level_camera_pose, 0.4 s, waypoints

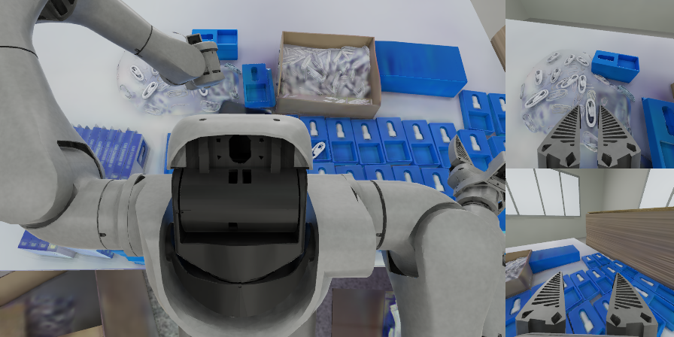R 565 651 367, 54 38 75, 81 0 -58, 119. L -162 761 691, -19 79 58, 95 1 31, 43. Camera 810, 1 90 44, 100 -1 0
R641663342554538575581500442119 L460690423481579558595501531043

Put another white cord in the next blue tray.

L460697424479579558594500534044
